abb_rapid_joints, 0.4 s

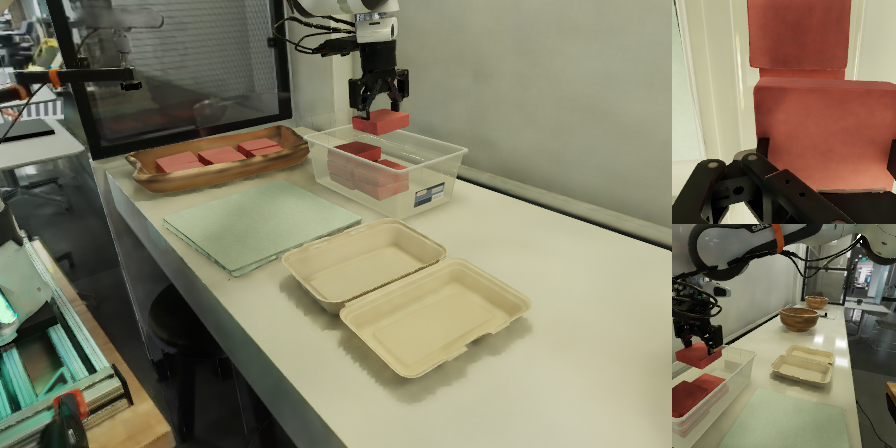R joints -33 53 47 -77 -42 115 116, 740 -12 159, 3 -2 -100, 99 -12 3, 78. Camera 25 -689 409, 58 68 -45, 75 -66 -5
MoveAbsJ [-32.7,53.0,46.9,-77.2,-42.1,115.1,115.6], vmax, fine, tool0;
g_MoveTo 78.4;

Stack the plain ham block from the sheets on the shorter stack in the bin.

MoveAbsJ [-32.8,54.9,47.2,-75.3,-41.5,113.2,113.1], vmax, fine, tool0;
g_MoveTo 38.6;
